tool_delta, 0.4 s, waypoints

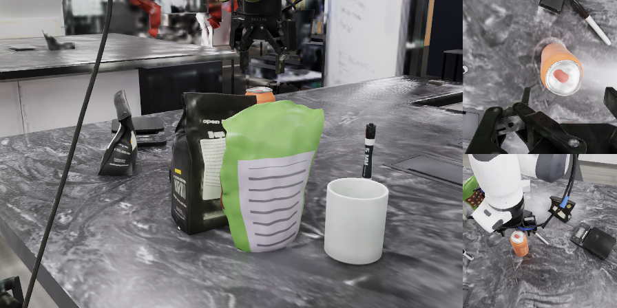R 61 159 1061, 0 100 0, -76 0 66, 87. Camera 354, 0 30 95, 100 0 0

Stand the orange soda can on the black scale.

R507499564499499500499
